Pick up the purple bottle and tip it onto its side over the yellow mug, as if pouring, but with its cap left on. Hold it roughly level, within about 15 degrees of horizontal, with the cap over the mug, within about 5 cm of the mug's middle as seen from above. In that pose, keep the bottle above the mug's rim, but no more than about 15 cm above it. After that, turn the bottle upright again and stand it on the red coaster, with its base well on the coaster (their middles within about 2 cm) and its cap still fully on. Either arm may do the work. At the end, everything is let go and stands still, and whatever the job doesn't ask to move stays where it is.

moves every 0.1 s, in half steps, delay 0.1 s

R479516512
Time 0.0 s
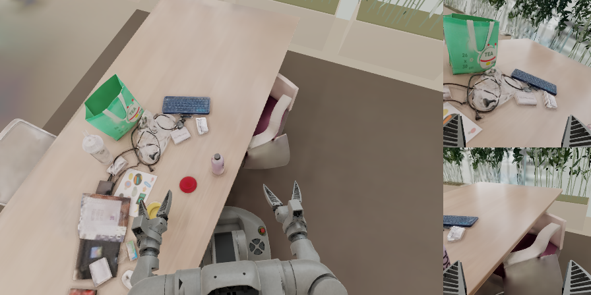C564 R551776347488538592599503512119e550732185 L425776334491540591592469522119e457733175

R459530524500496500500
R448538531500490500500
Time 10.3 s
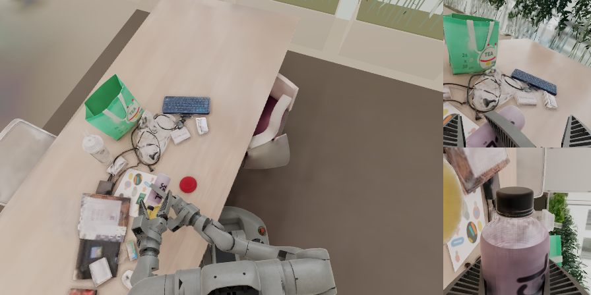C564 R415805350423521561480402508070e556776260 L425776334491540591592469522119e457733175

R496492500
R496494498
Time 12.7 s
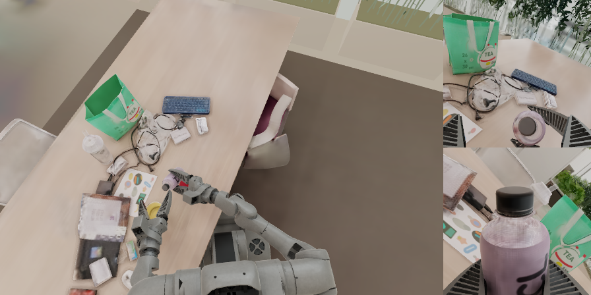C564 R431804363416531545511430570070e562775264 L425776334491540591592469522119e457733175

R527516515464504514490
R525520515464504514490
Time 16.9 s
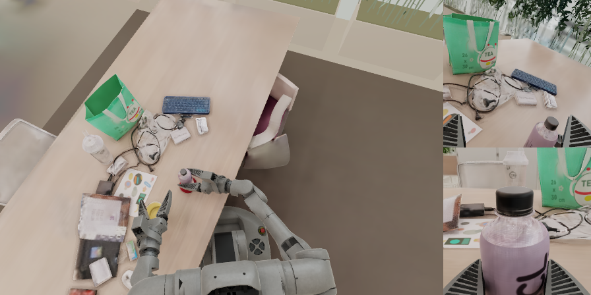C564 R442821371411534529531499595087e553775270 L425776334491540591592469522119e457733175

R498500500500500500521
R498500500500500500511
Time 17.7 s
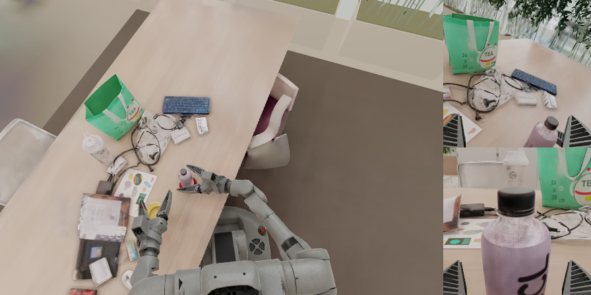C564 R442821370411534529531499595118e554775269 L425776334491540591592469522119e457733175

R548490485
R553480477
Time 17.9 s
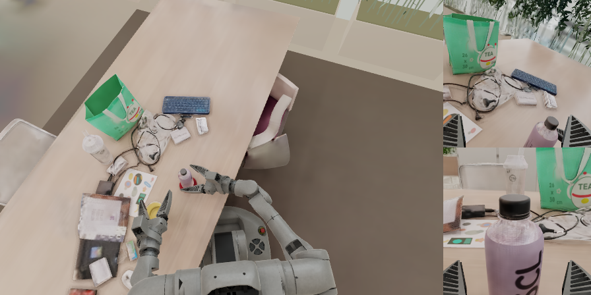C564 R447818369411534530531498595118e557775267 L425776334491540591592469522119e457733175

R573456474
R569434473
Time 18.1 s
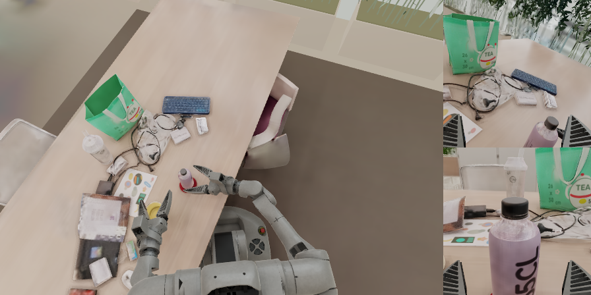C564 R453815368411533530531498595118e561775264 L425776334491540591592469522119e457733175

R551422475
R524452484
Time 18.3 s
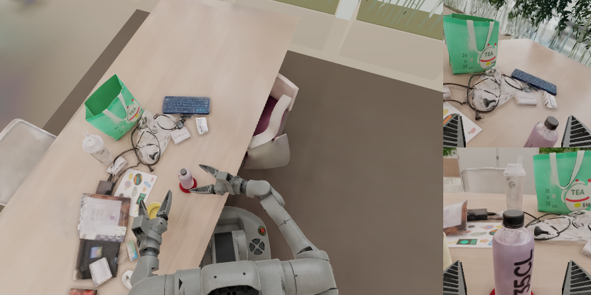C564 R459807366411534530531499595118e566775261 L425776334491540591592469522119e457733175

R509488491
R502502496
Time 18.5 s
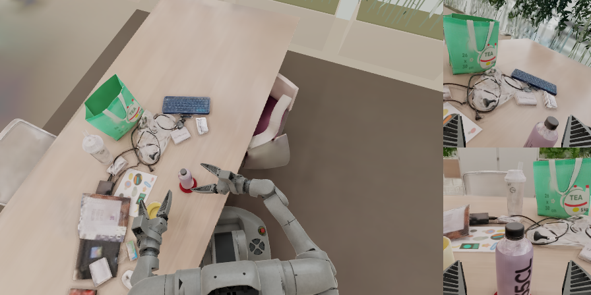C564 R461803365411534530531498595118e568775260 L425776334491540591592469522119e457733175

hold
hold
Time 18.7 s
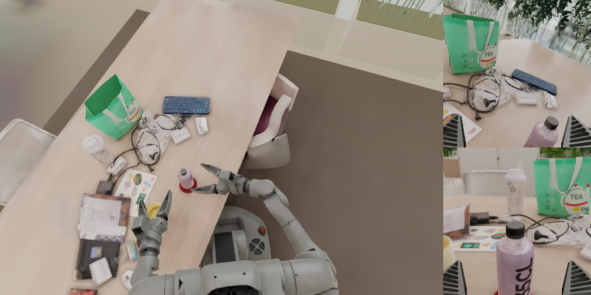C564 R461804364411534529531499595118e568775260 L425776334491540591592469522119e457733175

hold
hold
hold
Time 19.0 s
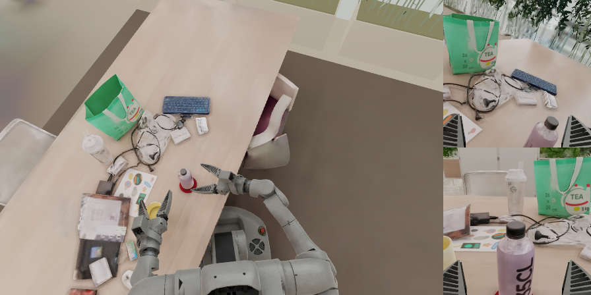C564 R461804364411534529531499595118e568775260 L425776334491540591592469522119e457733175

hold
hold
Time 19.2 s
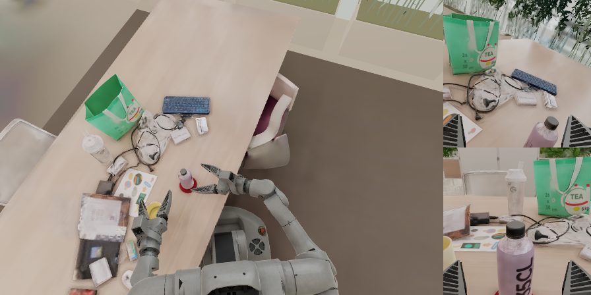C564 R461804364411534529531499595118e568775260 L425776334491540591592469522119e457733175

hold
hold
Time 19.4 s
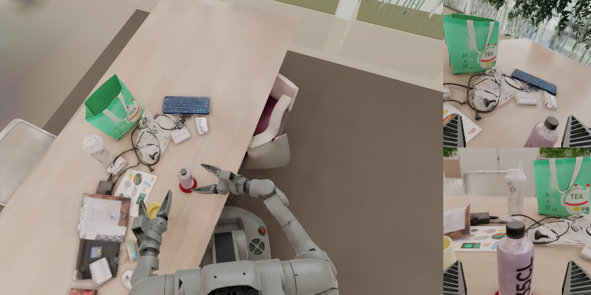C564 R461804364411534529531499595118e568775260 L425776334491540591592469522119e457733175

hold
hold
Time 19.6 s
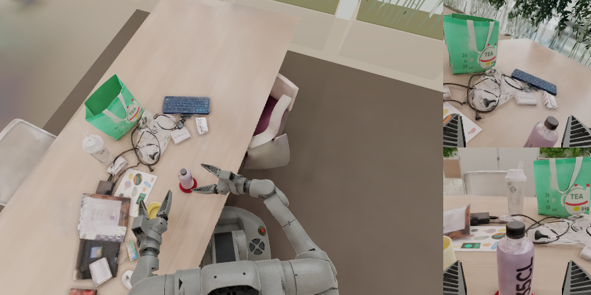C564 R461804364411534529531499595118e568775260 L425776334491540591592469522119e457733175

hold
hold
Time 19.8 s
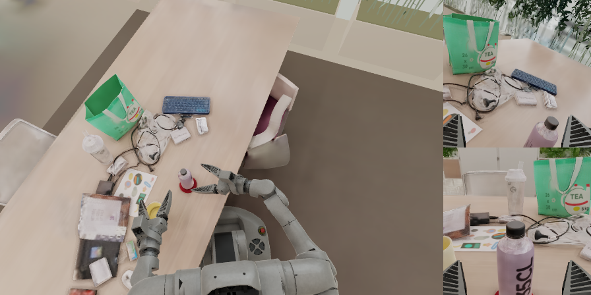C564 R461804364411534529531499595118e568775260 L425776334491540591592469522119e457733175

done
